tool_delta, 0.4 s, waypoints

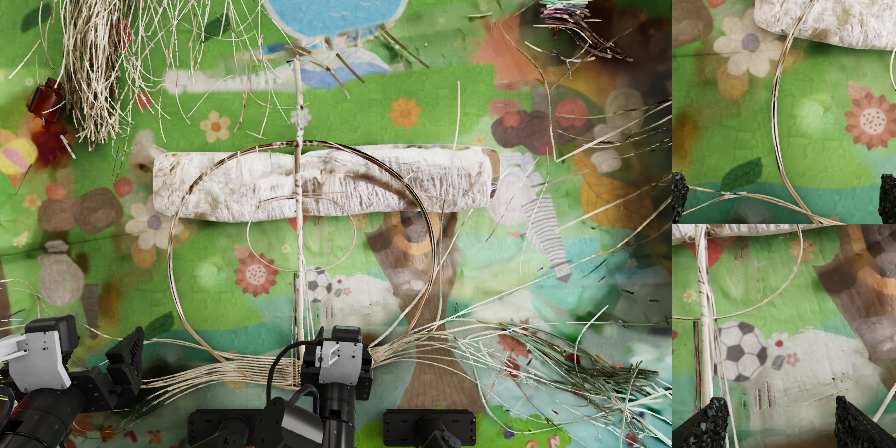R 6 545 -189, 6 82 57, 100 -2 -7, 54. L -325 460 -165, -4 89 46, 100 0 8, 94. Camera 722, 0 100 -1, 100 0 0

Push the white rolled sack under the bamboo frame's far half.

R497508496499498498501 L500500500500500500500
